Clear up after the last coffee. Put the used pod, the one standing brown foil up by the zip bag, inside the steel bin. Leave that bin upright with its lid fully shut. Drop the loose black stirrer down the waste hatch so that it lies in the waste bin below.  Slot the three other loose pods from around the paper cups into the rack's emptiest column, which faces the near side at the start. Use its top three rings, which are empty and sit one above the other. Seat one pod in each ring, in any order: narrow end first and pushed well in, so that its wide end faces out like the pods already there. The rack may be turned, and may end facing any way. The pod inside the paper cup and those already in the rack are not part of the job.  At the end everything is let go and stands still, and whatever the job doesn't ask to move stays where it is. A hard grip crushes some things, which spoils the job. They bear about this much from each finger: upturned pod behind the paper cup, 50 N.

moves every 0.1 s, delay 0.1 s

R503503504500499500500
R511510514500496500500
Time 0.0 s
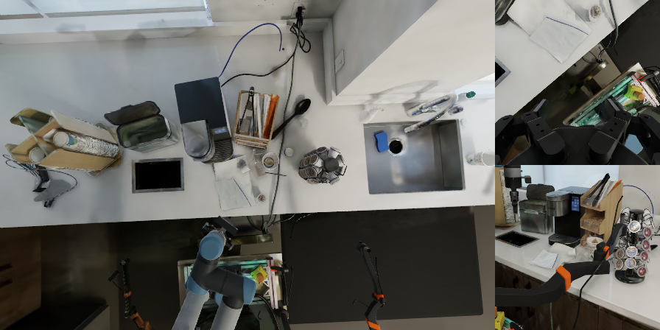C587 R470789191500600495579497439085

R524522529501491501500
R537536541501487501500
R548548547501484501500
R555557548501482501500
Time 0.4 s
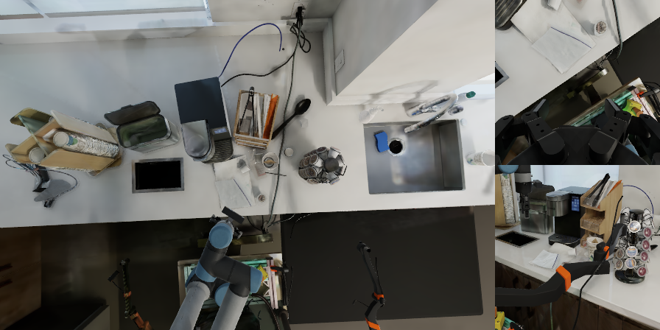C587 R481799204500600497587499451085

R561563545501480501500
R563567540501479501500
R561568532501480500500
R556565523501481500500
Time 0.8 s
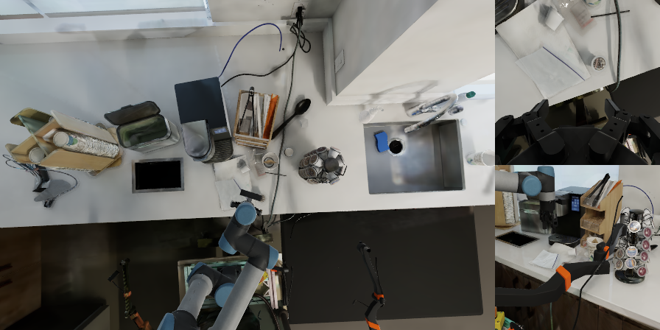C587 R504821219500600499597500474085

R547557514500484500500
R536546508500488501500
R522530503499493501500
R509516500500497501500
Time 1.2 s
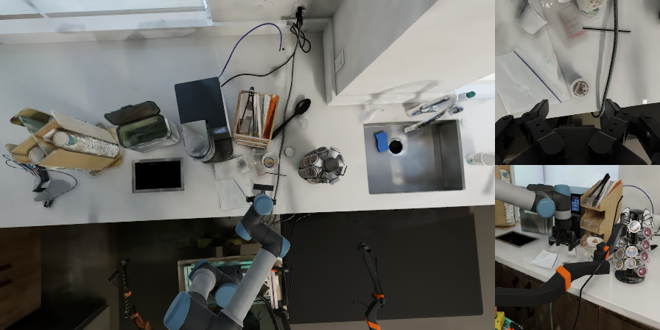C587 R518837224500600501600500490085

R502506498
R499503498
R500502498
R499502498
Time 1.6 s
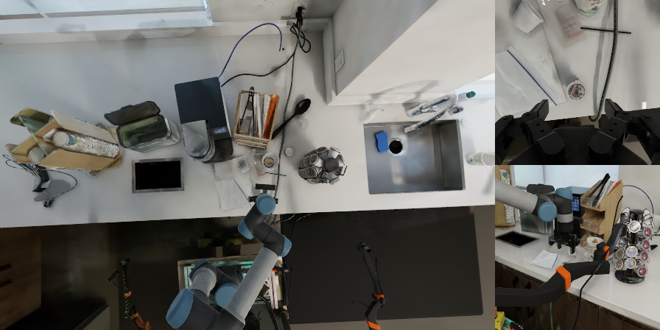C587 R519838224500600501600500491085

R499502498
R499502499
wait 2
R500518499
R501550498
R500563497
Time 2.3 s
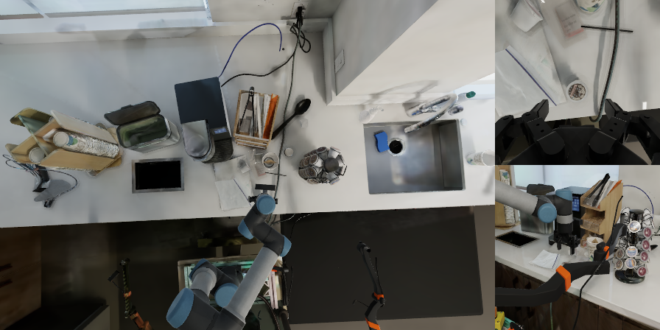C587 R519845223500600500600500491085

R500543497
R499514499
R500501500
hold
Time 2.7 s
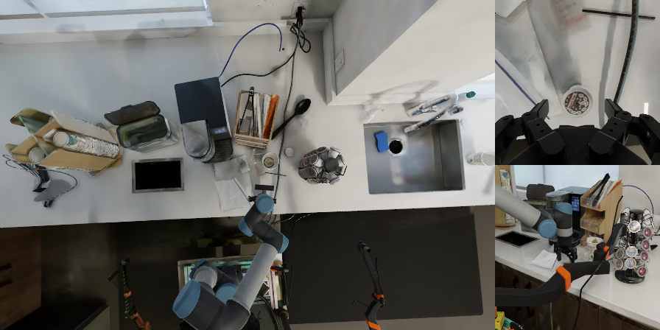C587 R519855223500600500600500491085

hold
R500500500499500500460
R500500500499500500460
R500500500500500500460
R500500501500500500460
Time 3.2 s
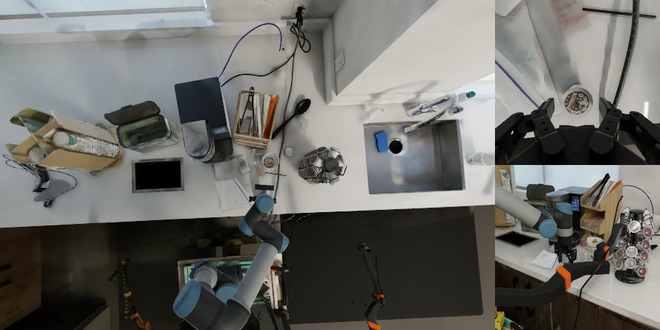C587 R519856222500600500600500491054

R500499500500500500460
R500499500500500500460
R500495500500492500460
R500491500500485500460
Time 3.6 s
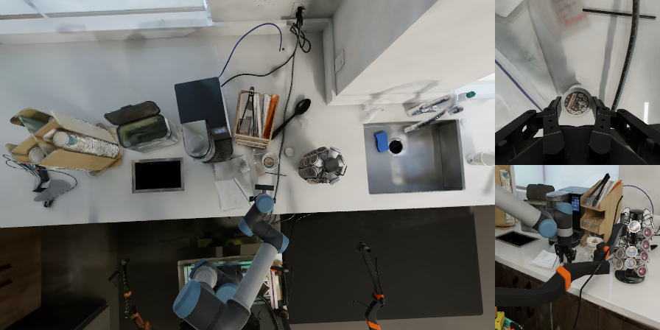C587 R519855222500600500600500493045

R500487500500480500490
R501486500500480500490
R501485501500480499490
R501485501500480499490
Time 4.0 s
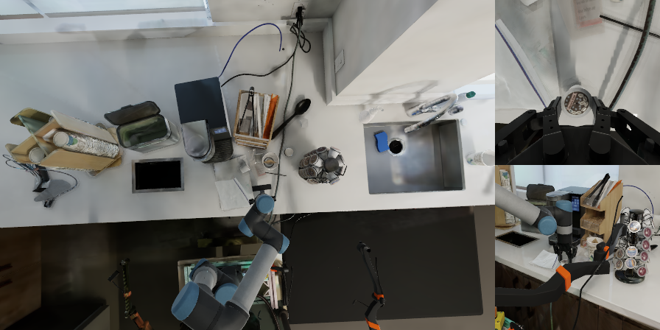C587 R518851222499600499598501518045

R501485501501480499490
R501485501501480500490
R501484501501480500490
R501484501500480500490
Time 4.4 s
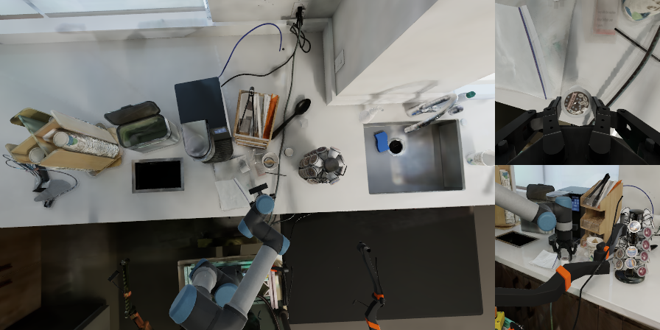C587 R518847222500600500591500542045

R502489501500487500490
R502494501500494500490
R501497501
R501497501
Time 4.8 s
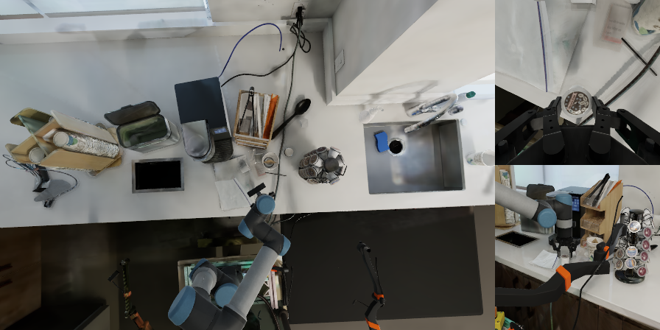C587 R518845222499600499585501552045

R501497501
R501497501
R501498501
hold
hold
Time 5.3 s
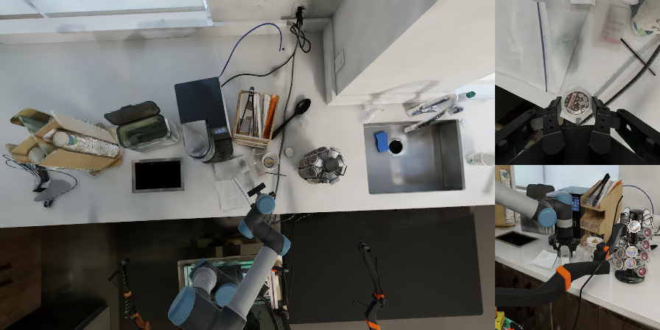C587 R519844223500600500585500552045

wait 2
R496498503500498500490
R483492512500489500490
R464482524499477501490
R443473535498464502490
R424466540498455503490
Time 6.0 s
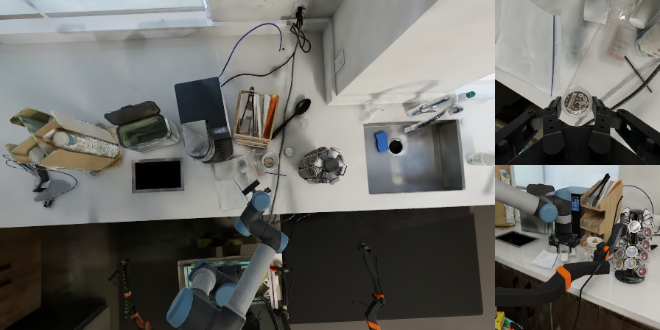C587 R509838230499600499571502570045

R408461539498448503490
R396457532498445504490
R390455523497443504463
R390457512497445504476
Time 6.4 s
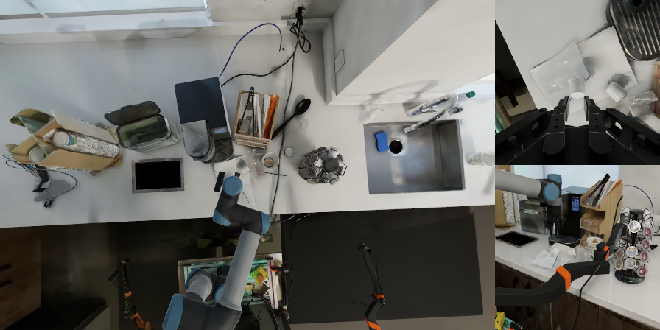C587 R474823242497600495512506599009

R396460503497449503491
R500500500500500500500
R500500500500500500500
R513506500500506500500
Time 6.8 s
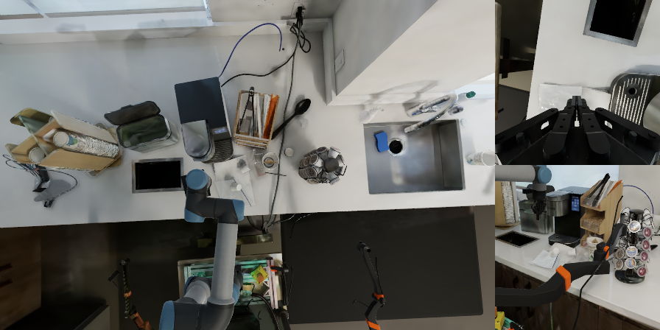C587 R463818243497600493491507599001

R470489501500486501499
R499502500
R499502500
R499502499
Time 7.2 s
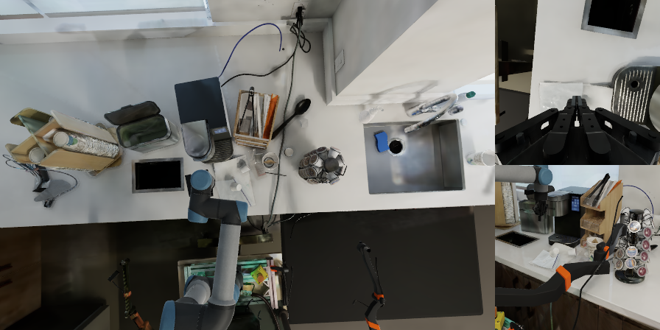C587 R455814244497600493479507598001

R499502499
R503506499500501500540
R507510499500503499540
R511514498500504499540
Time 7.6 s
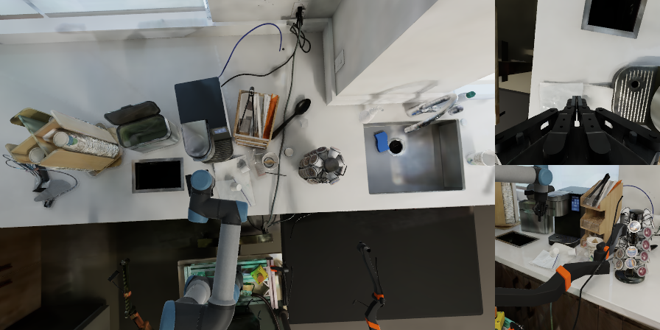C587 R456816243497600493480507598015

R512513498501505499540
R512513497501505500540
R512512498501505500539
R510511498500504500527
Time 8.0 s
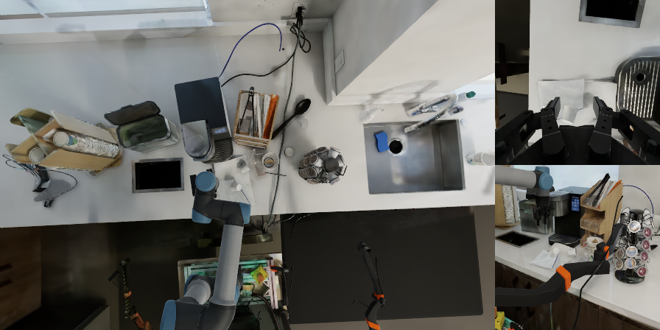C587 R460821243497600494486506599063

R511511498501504499515
R511512497501504499500
R513513497501505499500
R512513498500505499500
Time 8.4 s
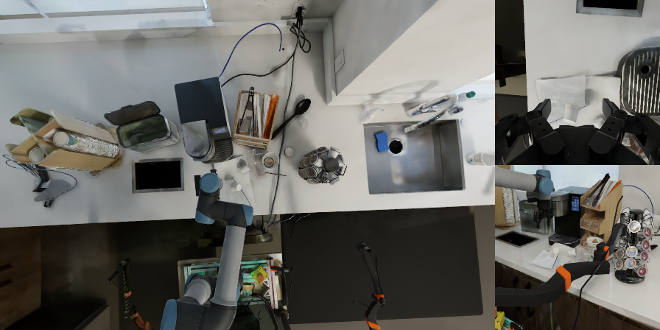C587 R463825242498600495491505599078

R513512498501505499500
R512513497501504499500
R511511497501504500500
R511511498500504500500
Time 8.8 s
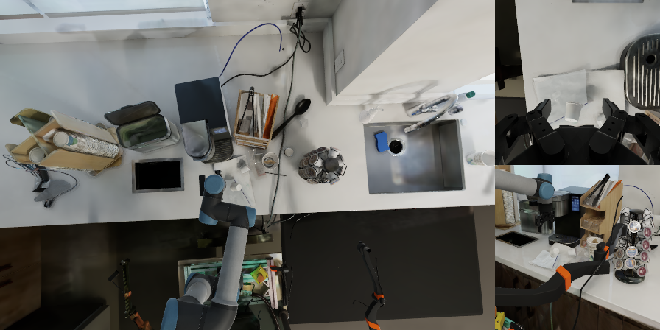C587 R467829241498600496496504600078

R512511498500505500500
R513513497501505499500
R512514497501505499500
R512513497501504499500
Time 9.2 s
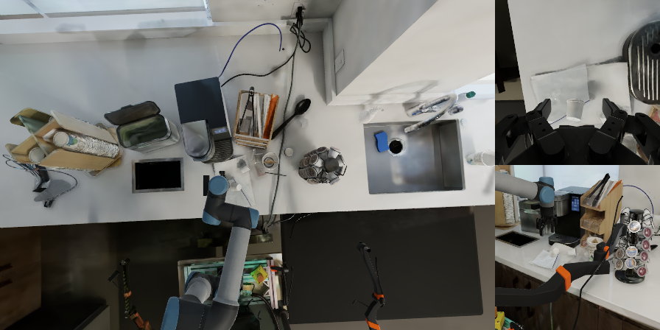C587 R471833241498600497502503600078

R511512498500504499500
R511511498500504499500
R508508498
R507508498500502500500
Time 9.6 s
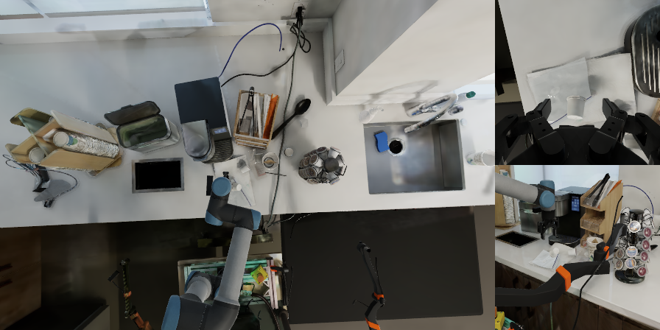C587 R474836240499600498506502600078

R507508498500502500500
R508509498500503500500
R507508498500503500500
R506508498
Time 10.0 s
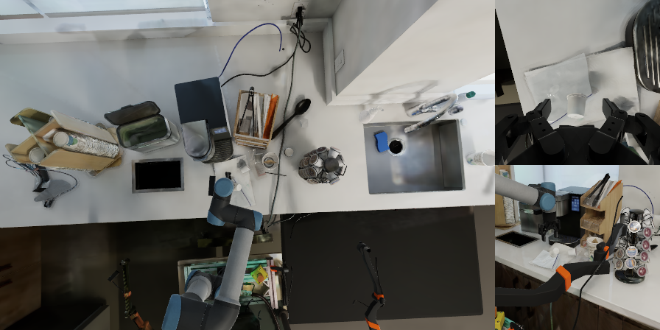C587 R476839240499600498509502600078

R506508498500502500500
R506507498500502500500
R505507499
R504506499500502500500
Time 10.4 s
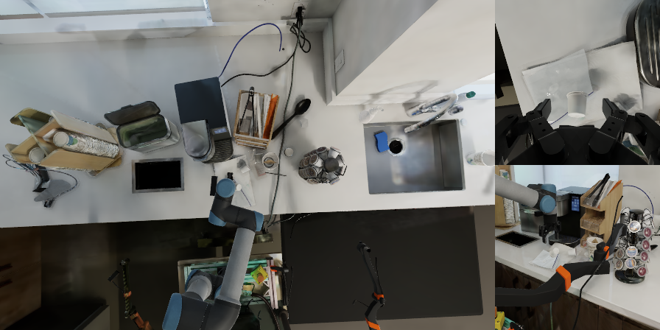C587 R478840240499600499511501599078

R504506499
R504505498
R504504499500501500500
R503504498
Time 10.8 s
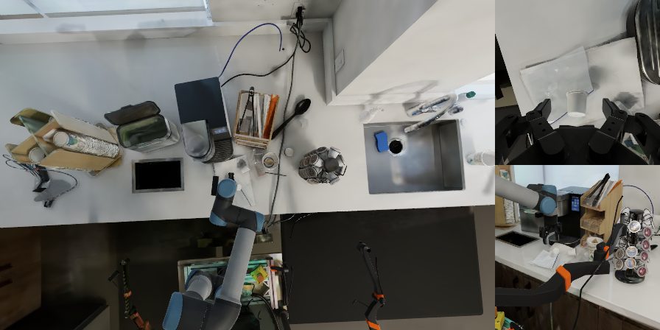C587 R479842240499600499512501599078

R503504499500502499500
R503505498
R503504499
R502504498
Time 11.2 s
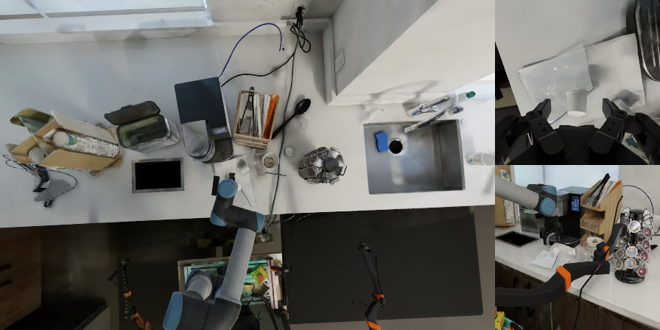C587 R480842239500600500514500599078

R502504499
R503504499500501500500
R503504499
R503504498
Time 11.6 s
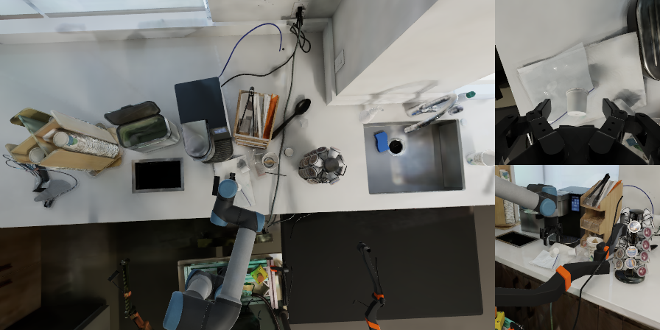C587 R480843239500600500514500599078

R503504498
R503504499500501500500
R502503499
R501502499
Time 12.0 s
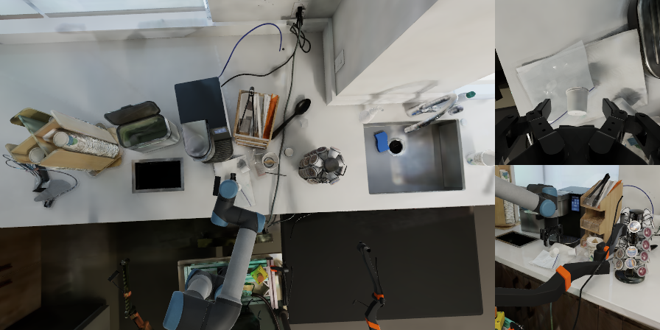C587 R481844239500600500515500599078

R501502499
R501502499
R501502499
hold
hold
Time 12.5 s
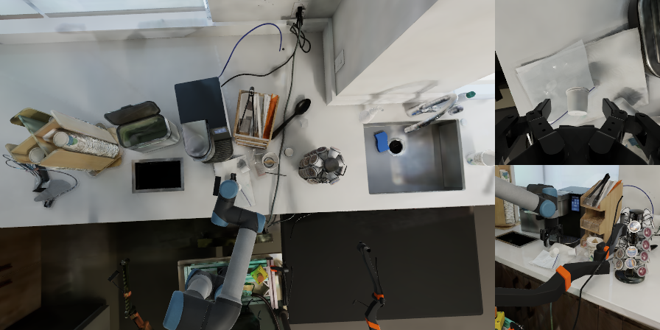C587 R481844239500600500515500599078

hold
R501515501
R502543502
R502555502500501500500
R501537500
R500511500
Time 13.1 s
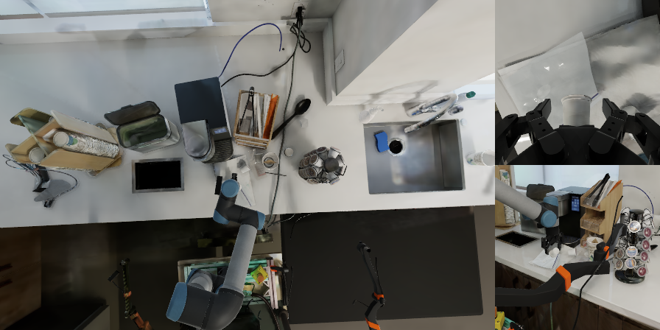C587 R481859240500600500516500599078

hold
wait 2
R506493499
R517482498
R521476497
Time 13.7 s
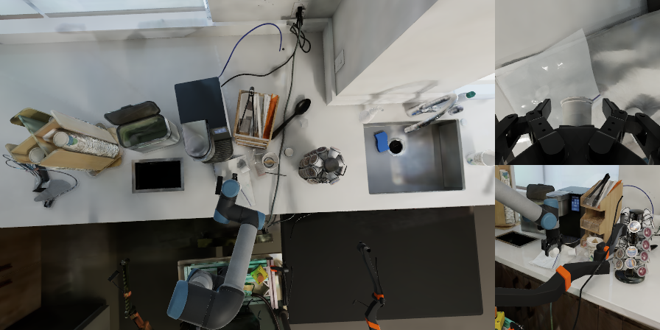C587 R483857239500600500516500599078

R514482499
R505492500
R501497502
R501497502
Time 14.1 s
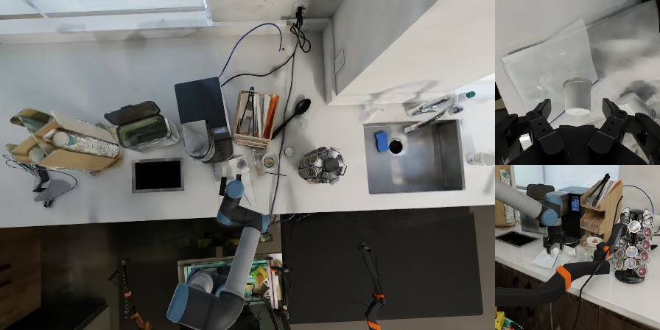C587 R487853238500600500516500599078

R500497502
R500498501
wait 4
R500499501500500500460
R500499501500500500460
R500500500500500500460
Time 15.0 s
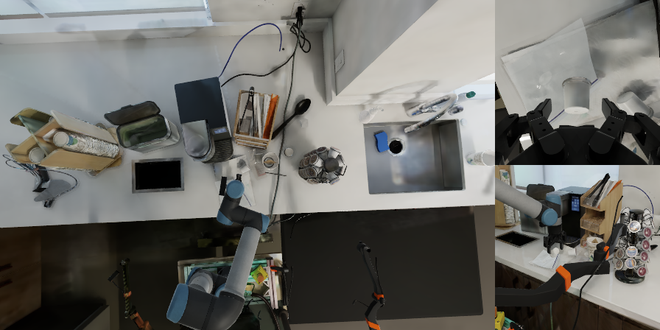C587 R487852239500600500516500599062

R500501500500500500460
R500501500500500500460
R500500500500500500464
R499496499500500500466
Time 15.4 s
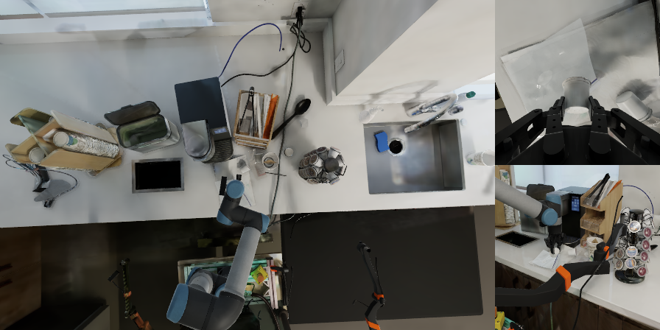C587 R487852239500600500516500599034

R499491499500500500466
R500486500500500500466
R500485501
R500485501
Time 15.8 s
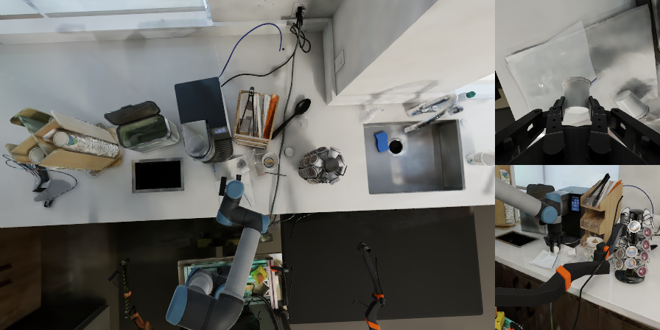C587 R487849239500600500516500599034

R500485500
R500485501
R500485501
R500490501
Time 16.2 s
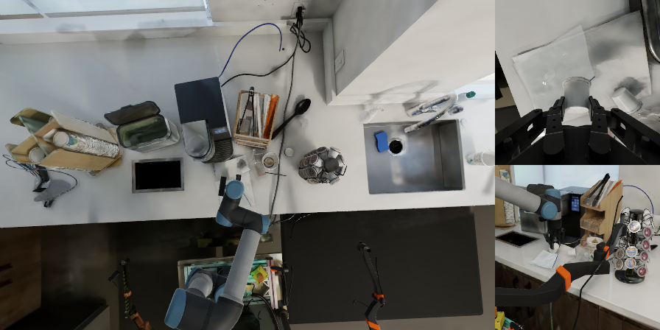C587 R487844239500600500516500599034

R500494500
hold
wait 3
R494496503499496499490
R478486509497485496490
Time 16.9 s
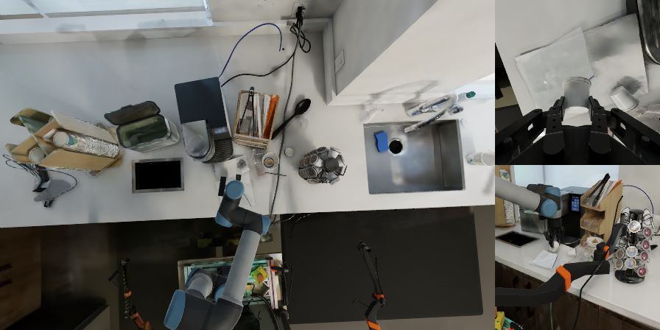C587 R487842239500600500516500599034

R455472515493470493490
R434458518490457489490
R418448516488450487490
R411443510488448485490
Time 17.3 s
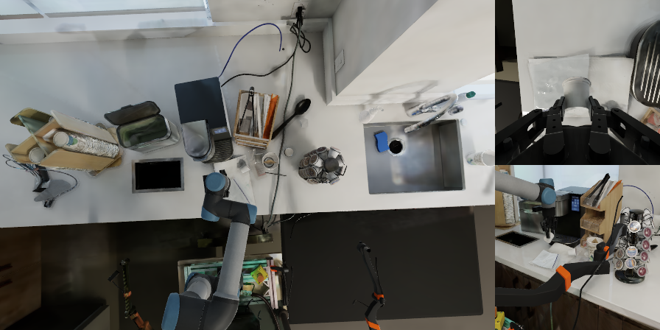C587 R466829244514599493471511595034

R414445502489451486490
R428454497491459488490
R452470496494473492490
R477487498497487496490
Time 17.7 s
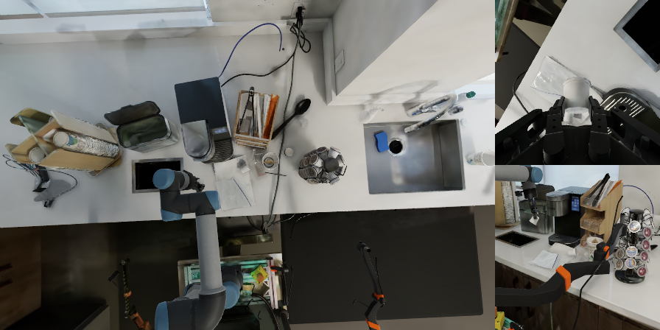C587 R440811245532594494430528566034

R494498500499497499490
R500502501
R501502500
R501503500
R501503500
R501502501
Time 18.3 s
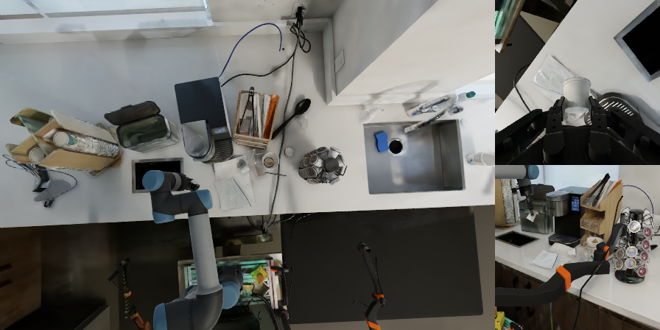C587 R438810245533594494429529564034

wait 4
R499499503500498500490
R494496513500495500490
R486492528500490501490
R478487543501484502490
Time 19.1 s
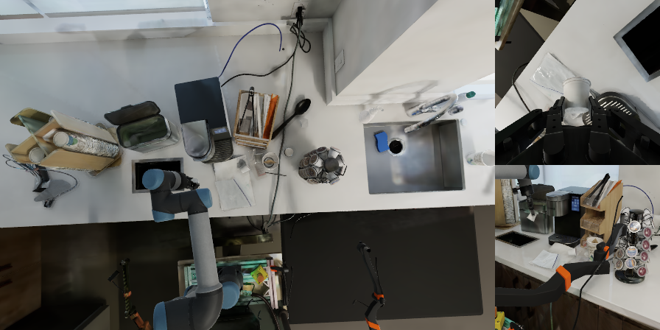C587 R437809249533594495426529560034

R470484555502479502490
R463482563503475502490
R457481568503472501490
R452482570503470500490
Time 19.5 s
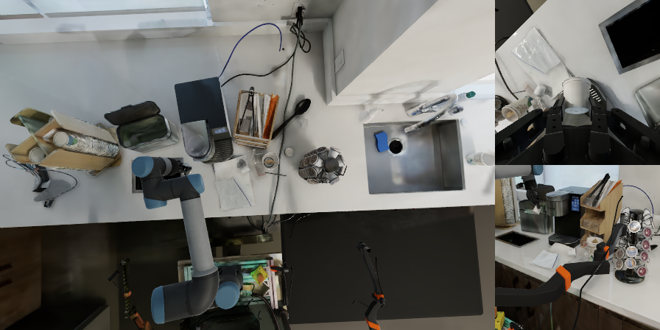C587 R426803270531595507411526537034

R448483570503468499490
R445486566504467499490
R445488560504467498490
R445491554504469497490
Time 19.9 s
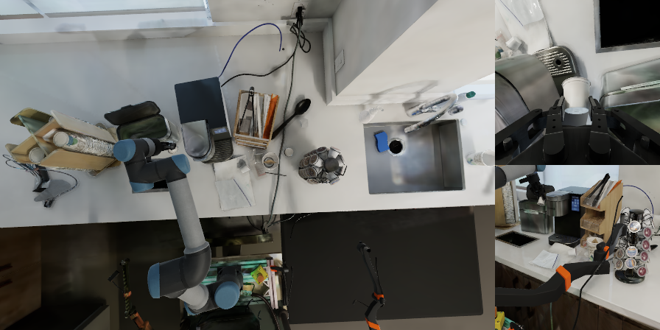C587 R408798295526594523404527500034

R447493547504471496490
R451496539504473496490
R456497530504476496490
R463498523504480497490
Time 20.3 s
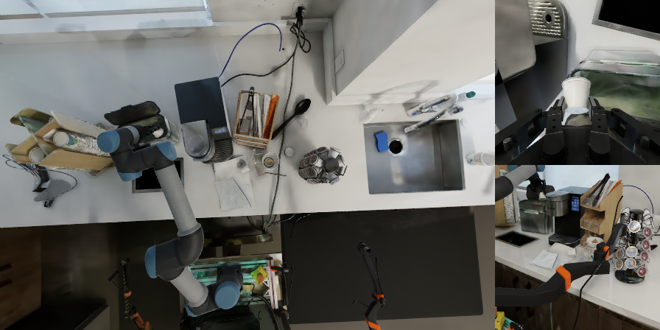C587 R392796311521591536410532470034

R471499515503485497490
R481500508502491498490
R489499503501496499490
R495500500
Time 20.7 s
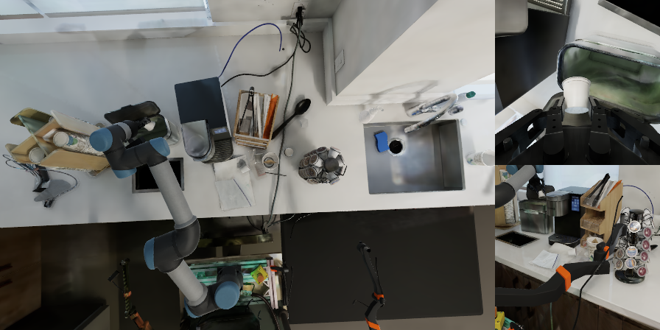C587 R385796315519589541416536459034

R496499499
R496499499
R496499499
R496499499
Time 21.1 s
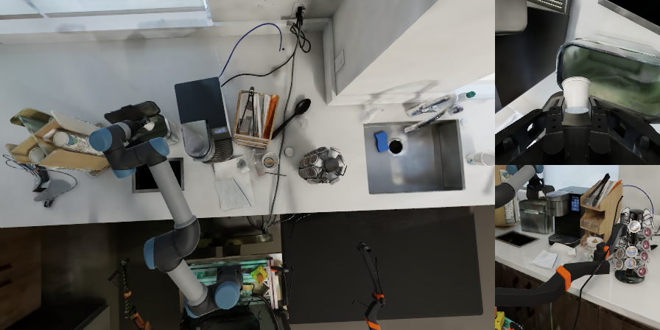C587 R385796315519589541416536459034

R498500498
R499499499
hold
R499498500
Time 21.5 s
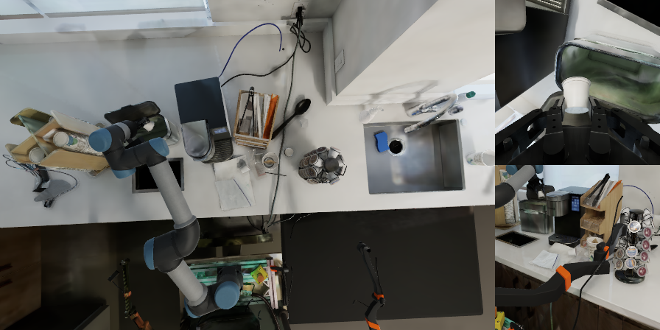C587 R384796315518589541416536459034

hold
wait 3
R495531500493498501490
R487599495478496504490
R481657485464494507490
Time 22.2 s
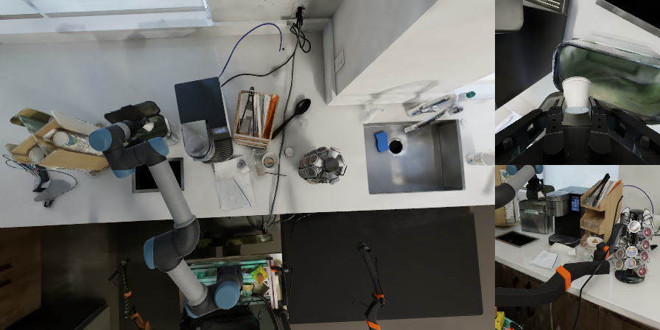C587 R382807314516593533417531454034

R488619486473497506490
R493580487481498504490
R500529495493500501490
R500522498495500501490
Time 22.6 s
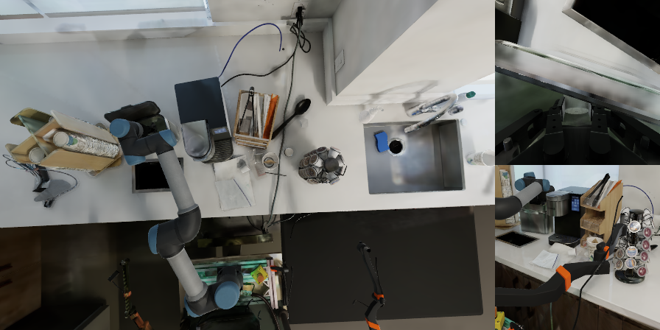C587 R377844309509599505417510445034

R503500502
R503499502
R504498501
R503498501
